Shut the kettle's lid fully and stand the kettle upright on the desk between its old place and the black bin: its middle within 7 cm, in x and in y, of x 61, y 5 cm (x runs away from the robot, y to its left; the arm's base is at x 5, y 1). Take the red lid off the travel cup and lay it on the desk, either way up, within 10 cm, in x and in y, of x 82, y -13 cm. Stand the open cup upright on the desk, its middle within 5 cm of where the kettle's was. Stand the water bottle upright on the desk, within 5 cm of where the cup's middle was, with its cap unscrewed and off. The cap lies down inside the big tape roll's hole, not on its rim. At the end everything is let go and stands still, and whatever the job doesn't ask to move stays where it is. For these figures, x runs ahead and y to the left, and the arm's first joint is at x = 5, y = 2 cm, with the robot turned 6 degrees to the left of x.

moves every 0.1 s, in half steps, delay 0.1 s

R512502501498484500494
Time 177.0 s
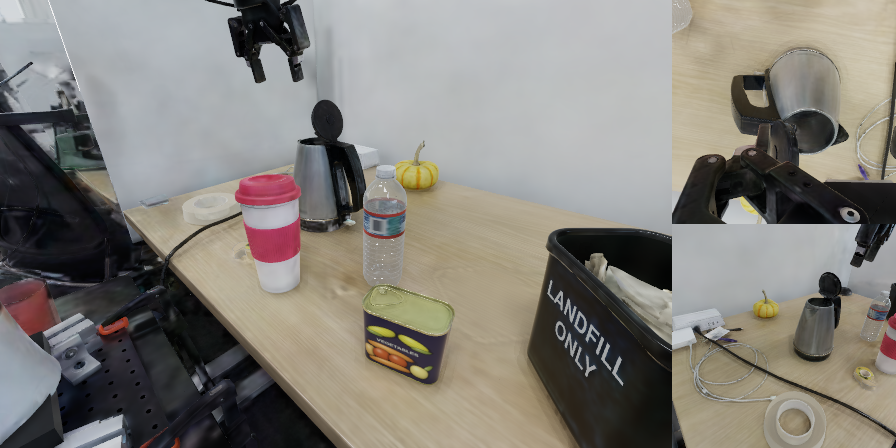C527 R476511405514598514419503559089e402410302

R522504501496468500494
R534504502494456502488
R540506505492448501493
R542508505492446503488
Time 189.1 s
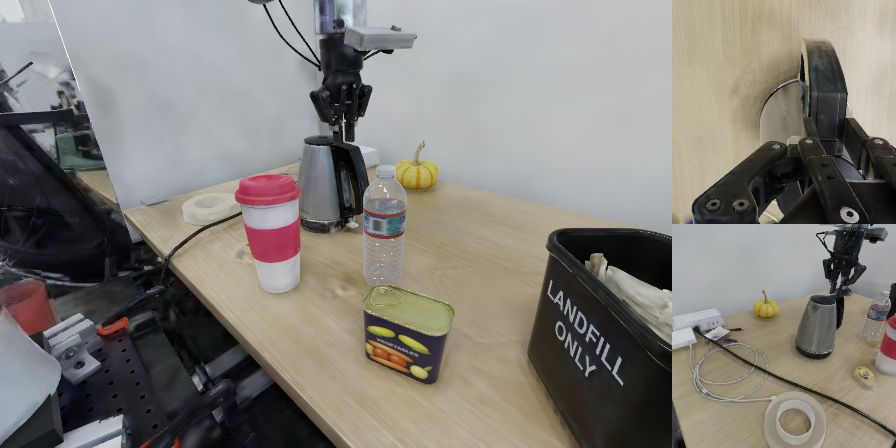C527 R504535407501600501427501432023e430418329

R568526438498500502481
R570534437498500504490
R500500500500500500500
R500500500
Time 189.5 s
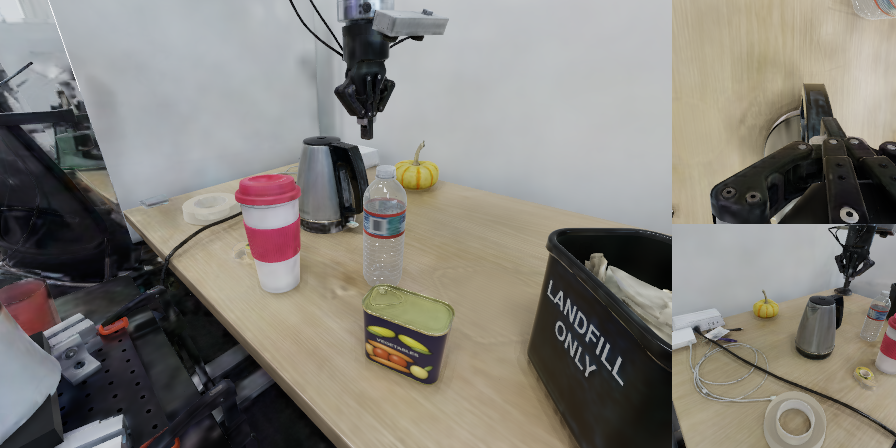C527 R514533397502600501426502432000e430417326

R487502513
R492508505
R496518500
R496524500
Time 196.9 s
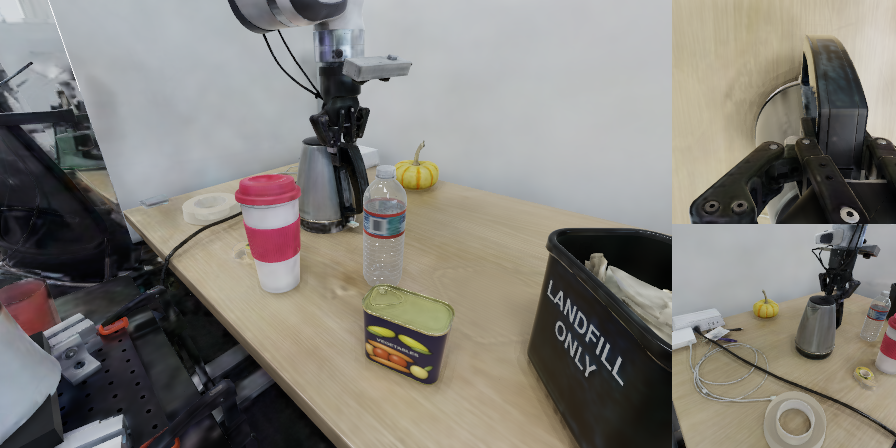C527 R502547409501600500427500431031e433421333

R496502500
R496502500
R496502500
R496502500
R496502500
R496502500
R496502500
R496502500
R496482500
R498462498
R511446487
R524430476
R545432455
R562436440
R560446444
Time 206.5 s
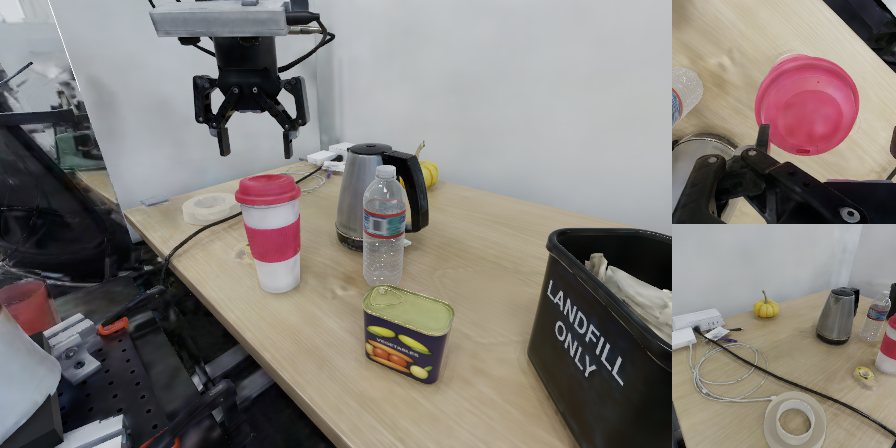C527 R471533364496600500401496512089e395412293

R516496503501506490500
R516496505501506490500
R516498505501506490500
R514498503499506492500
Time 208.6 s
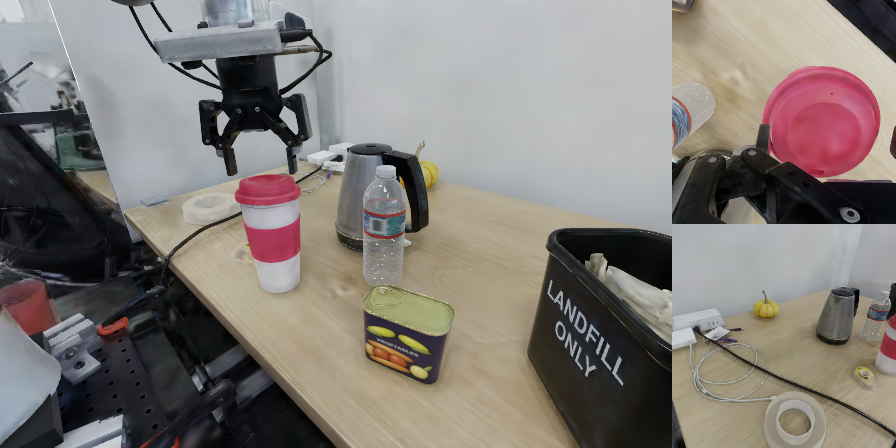C527 R473540363503600492401504515089e398411298

R506526502
R504528502
R502522502
R502518502
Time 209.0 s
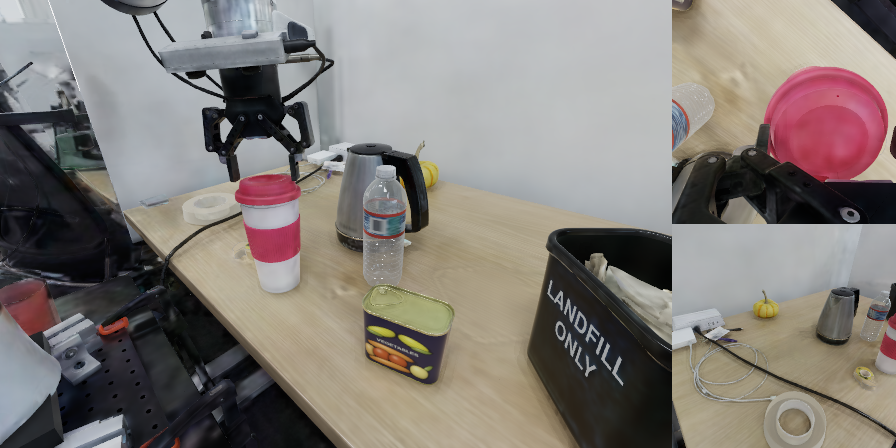C527 R474542363502600492401504515089e400411300

R504512502
R504510502
R504508502
R502508502
R502508502498500502460
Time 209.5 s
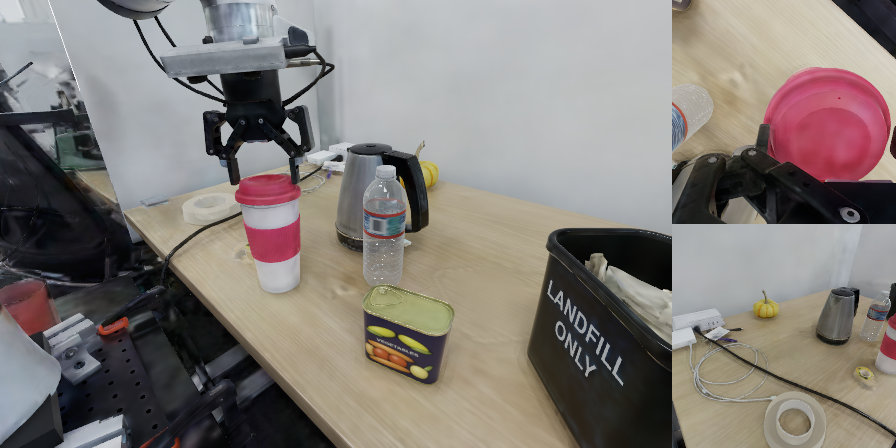C527 R474543363502600492401503515089e401411301

R502506504498500502460
R504502504498500502460
R502502504500500502460
R500502502500500502460
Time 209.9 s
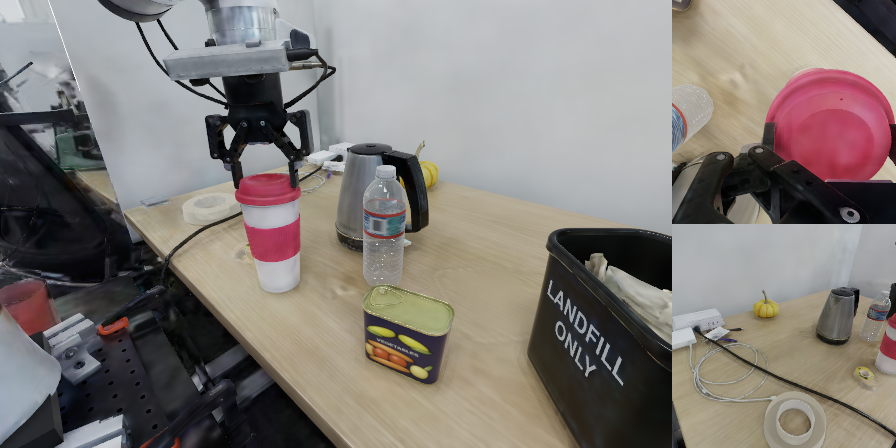C527 R474544363502600491401503515082e401411302

R498502500500500502460
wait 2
R496502500
R496502500
R496502500
R496502500
R496502498
R496502498
R496502498
R496502498
R496502498
R496502498
R496478498
R496454498
R504428500500504502490
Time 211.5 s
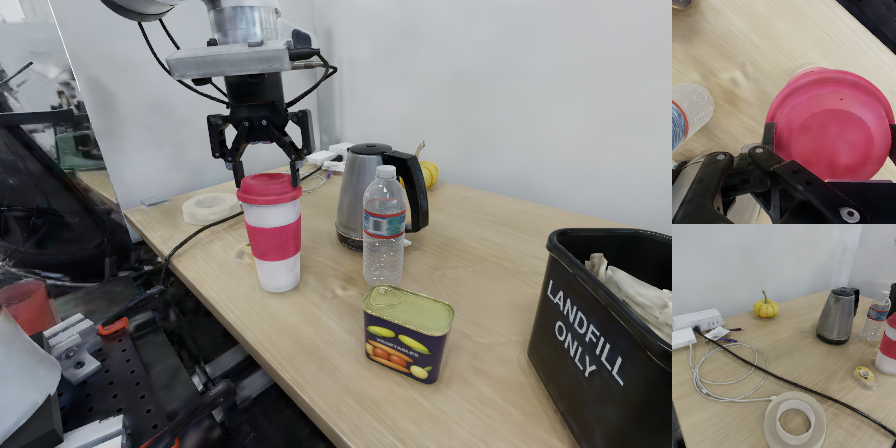C527 R474543363502600491401503515082e402411302

R514404505502506500490
R537402511508514499490
R557414514512522499490
R567430515514526501490
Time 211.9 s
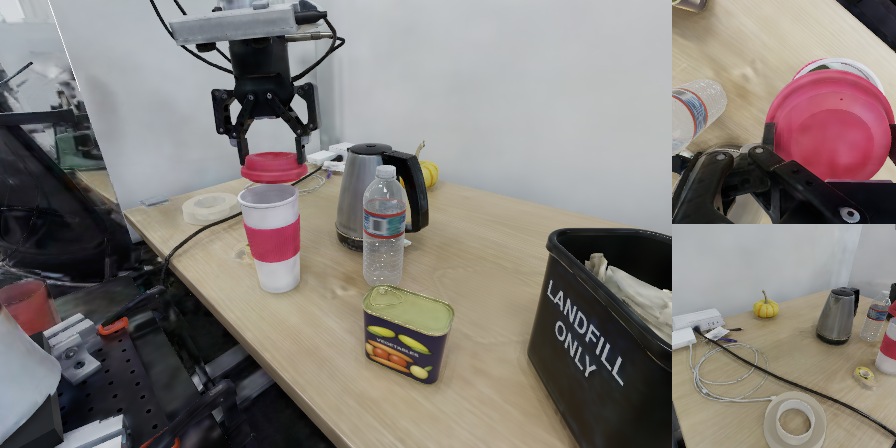C527 R478534365502600491402504518082e400411300

R577446517514530503490
R581456522512530505490
R586464528512530507490
R563474522510522507490
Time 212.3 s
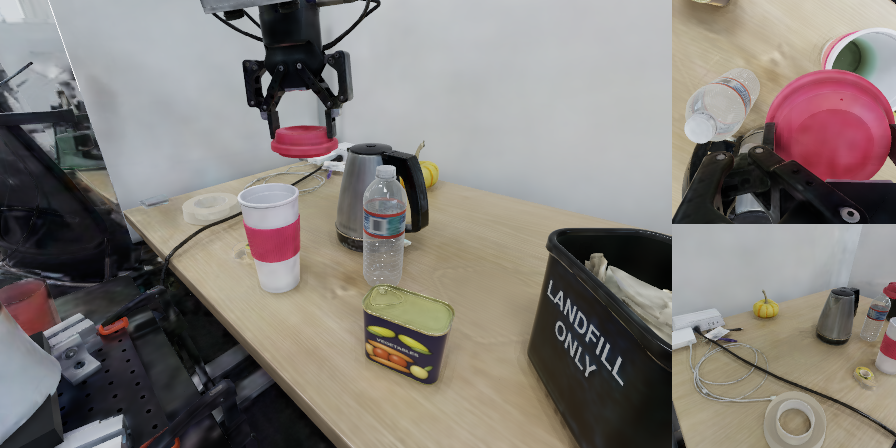C527 R490527367503600497405504531082e402411301

R566480525506520506490
R570484525504520506490
R582484528504522504490
R565486520504518504490
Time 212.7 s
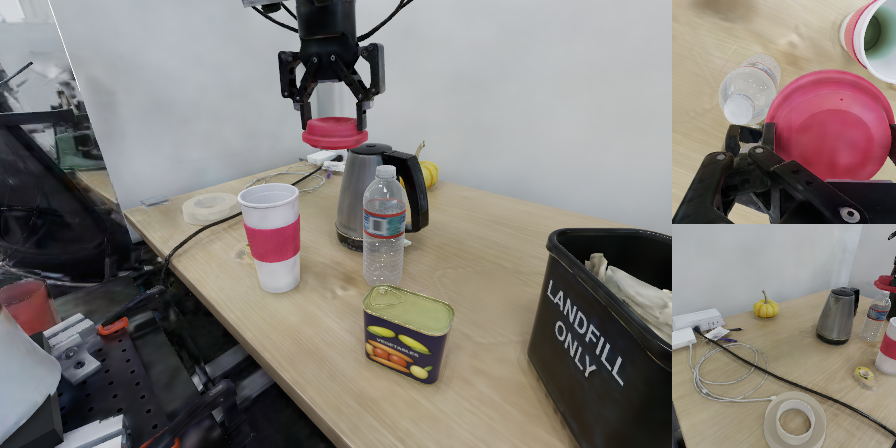C527 R501525370503600499409503541082e410411306

R571488521502518506490
R575490521502518506490
R586488526502520504490
R569488521502516504490
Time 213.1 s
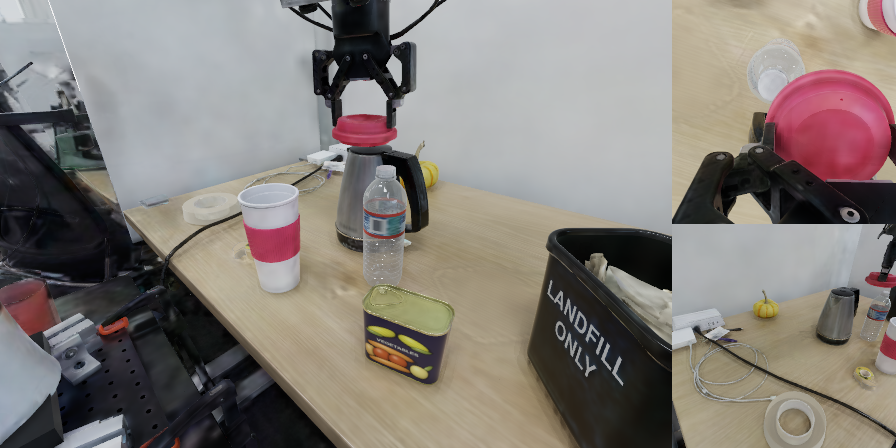C527 R512525373502600499413503549082e419412312

R571490521502518504490
R577488521502518504490
R587486524502520504490
R569486519502516504490
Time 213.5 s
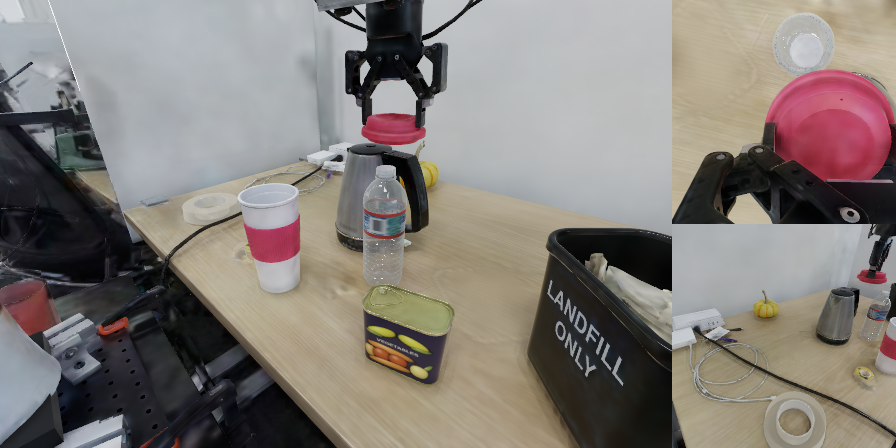C527 R523526376502600499417502556082e427414317

R573488521502518504490
R577488523502518504490
R586486526502520504490
R569486521502516504490
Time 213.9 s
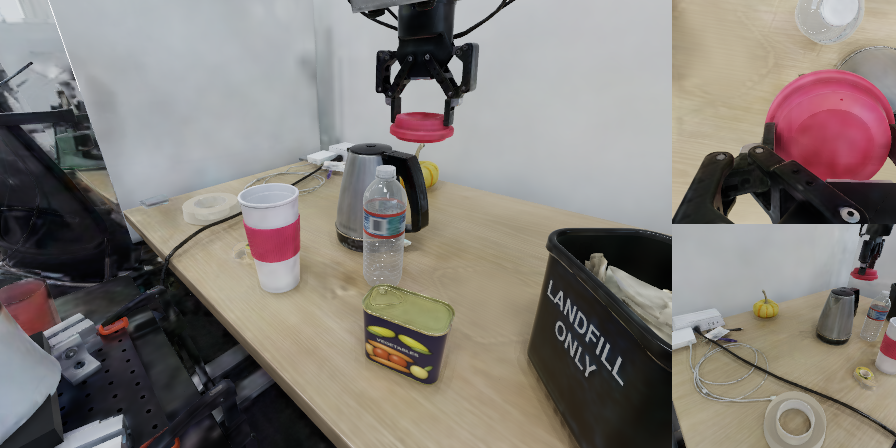C527 R534526379502600499422503563082e436418321

R573488523504518504490
R577488523504518504490
R588486526502520504490
R569486521502516504490
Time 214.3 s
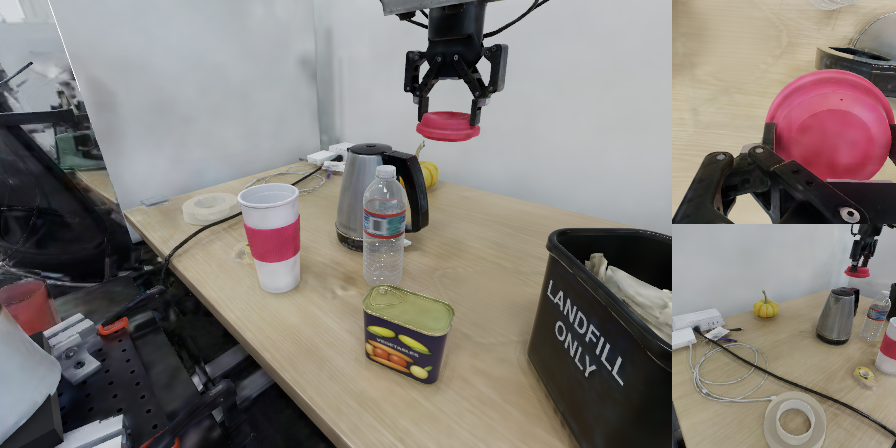C527 R545527381502600499428502569082e444423326

R573496523502518504490
R574506525502522504490
R584512528502524502490
R567506523502518502490
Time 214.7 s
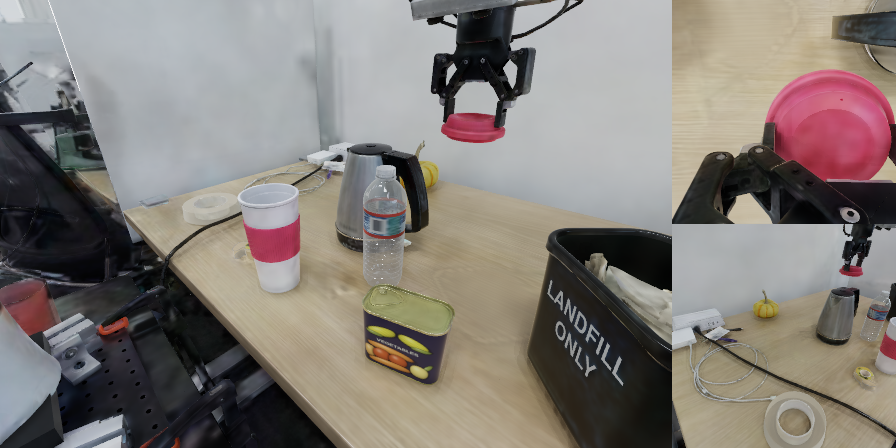C527 R556528384501600499435502576082e452430330

R561522522502512502490
R555536520502508502490
R557548520502506502490
R543534515502506502490
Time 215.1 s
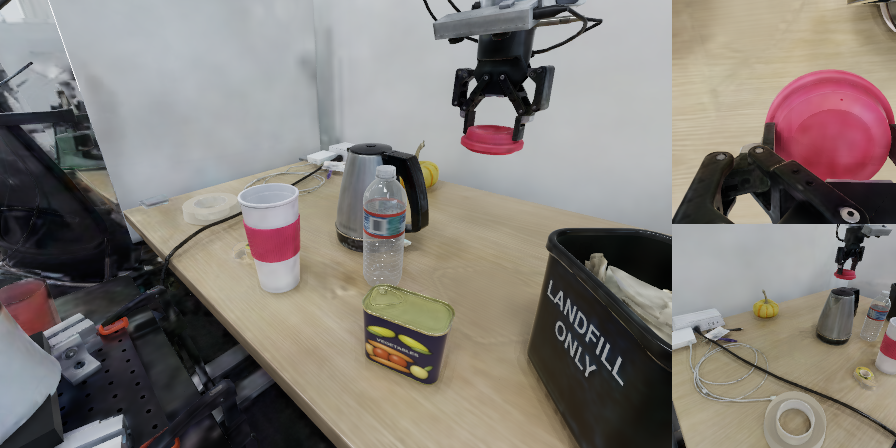C527 R565535387501600499439502580082e460438334

R535542514
R527550514
R525560514
R523542514
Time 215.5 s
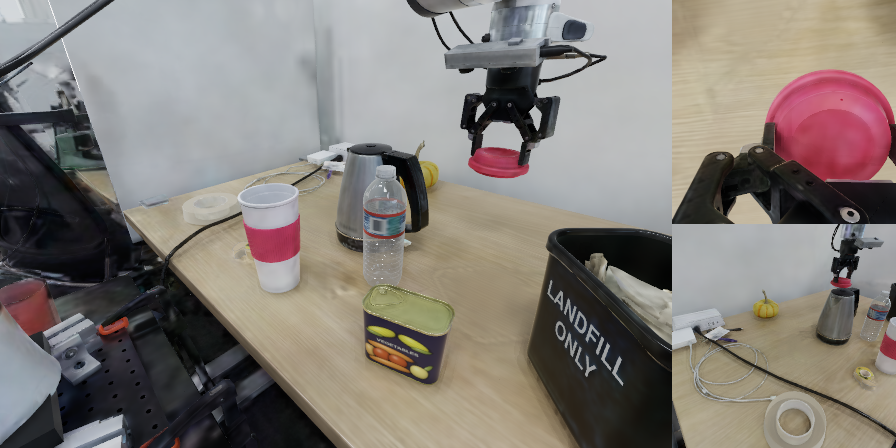C527 R569545387500600498441501581082e465446336

R523548512
R523554512
R521564511
R519546511
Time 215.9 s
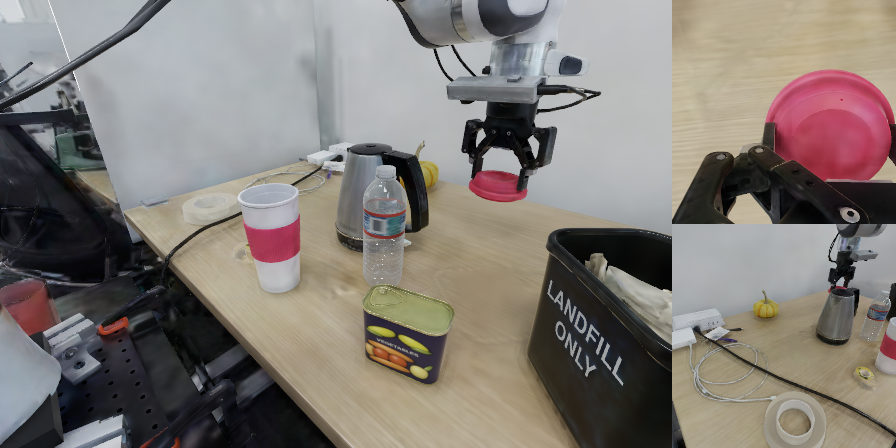C527 R571556388499600498441501581082e469452338

R519550511
R521550513
R519546513
R517544513
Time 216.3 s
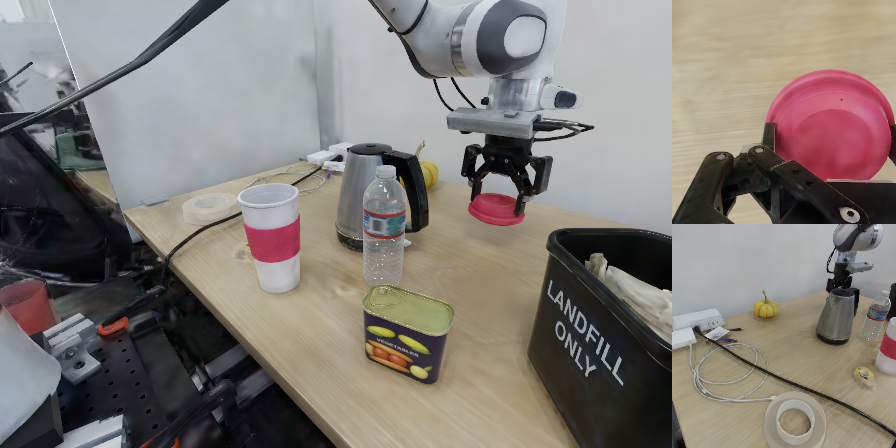C527 R572568388499600498441502581082e472459339

R515538513
R513518513
R513510513
R511506513
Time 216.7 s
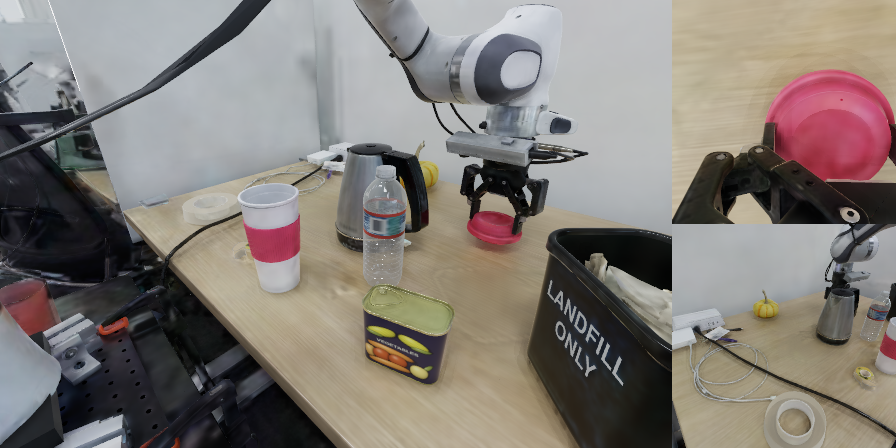C527 R573576388499600497441502581082e474464340

R509504513
R509498513
R507498511
R507496513
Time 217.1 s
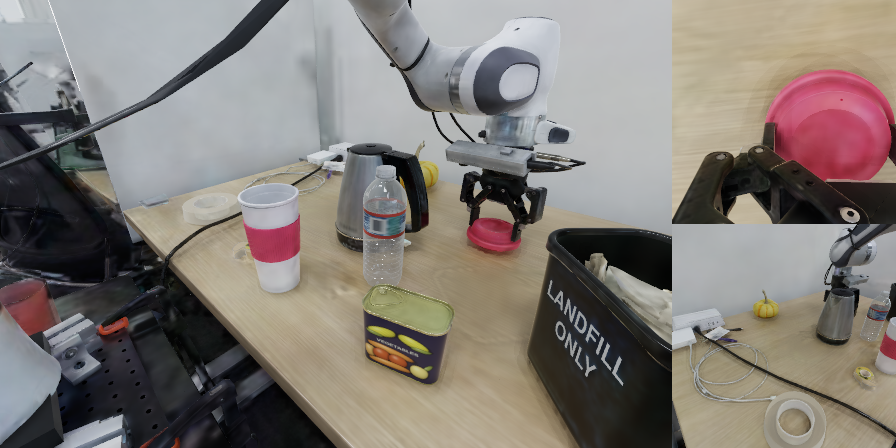C527 R573580388499600497442502581082e475466340

R507498511
R507498511
R507502511
R505502510
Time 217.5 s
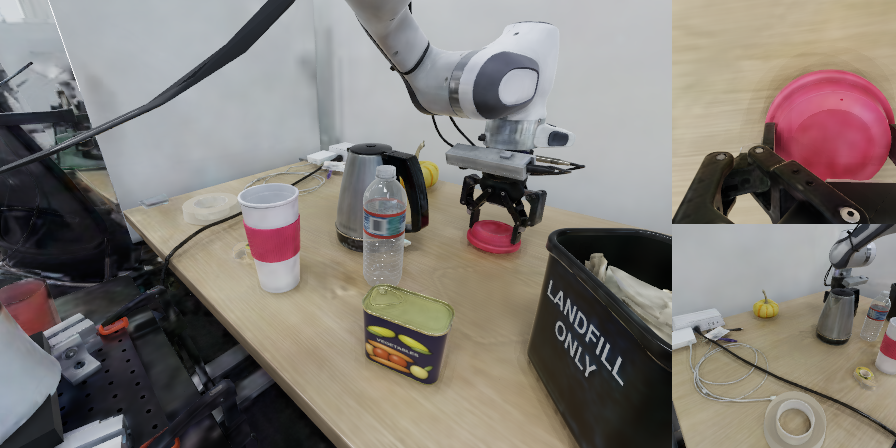C527 R574581388500600498442502581082e475467341

R505502510
R503502510
R503502510
R503502510504498500514
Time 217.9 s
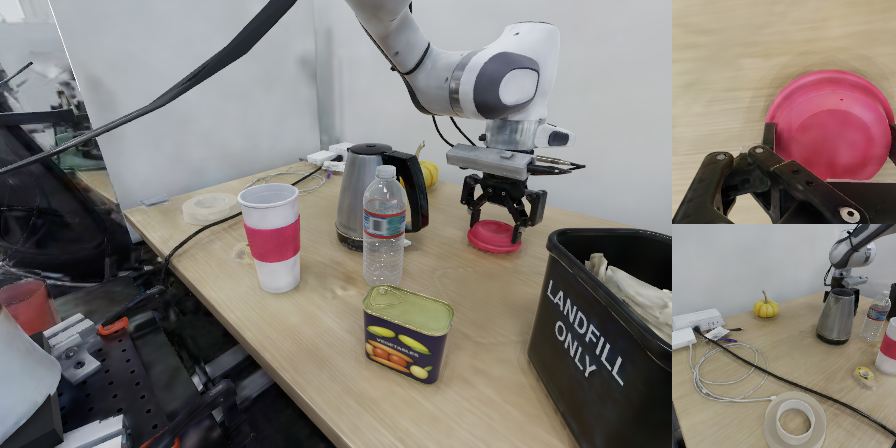C527 R574581388500600498442502581082e475468341

R503502510504498500507
R503502510504498500507
R501500508
R505492508
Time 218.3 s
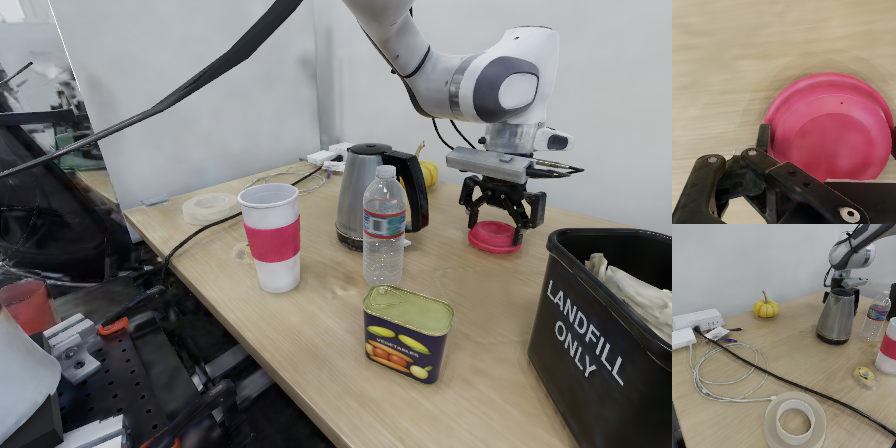C527 R574582389499600498442501581089e475468341

R504490506
R502490504
R502492502
R500494500
